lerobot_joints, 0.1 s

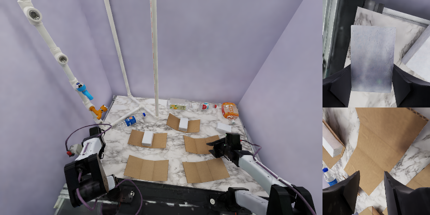R joints 4 65 28 -13 -5 71, 282 -236 77, 62 13 -77, -70 -36 -62, 41. L joints 29 73 37 -44 -36 -72, 143 468 59, -16 59 -79, 97 25 -1, 62. Camera -130 58 851, 68 4 -73, 7 -100 2
{"right_j1.pos": 3.7, "right_j2.pos": 65.4, "right_j3.pos": 28.4, "right_j4.pos": -13.3, "right_j5.pos": -4.8, "right_j6.pos": 71.1, "right_grip.pos": 46, "left_j1.pos": 29.1, "left_j2.pos": 72.5, "left_j3.pos": 36.7, "left_j4.pos": -43.8, "left_j5.pos": -35.7, "left_j6.pos": -72.3, "left_grip.pos": 69}

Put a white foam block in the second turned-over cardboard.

{"right_j1.pos": -2.0, "right_j2.pos": 71.3, "right_j3.pos": 36.4, "right_j4.pos": -18.2, "right_j5.pos": -14.6, "right_j6.pos": 52.2, "right_grip.pos": 52, "left_j1.pos": 29.3, "left_j2.pos": 72.2, "left_j3.pos": 38.3, "left_j4.pos": -45.5, "left_j5.pos": -35.6, "left_j6.pos": -72.3, "left_grip.pos": 60}
